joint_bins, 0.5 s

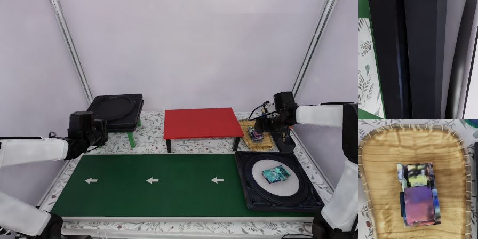R joints 3 101 67 -17 0 0, 456 -373 115, 63 4 -78, 5 -100 0, 78. L joints -12 80 37 17 -13 -96, 406 348 167, 91 3 -41, 41 0 91, 40. Camera -200 -4 667, 80 3 -60, 2 -100 -2

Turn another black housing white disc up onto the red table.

128 128 128 128 128 128 226 128 133 123 139 128 128 113
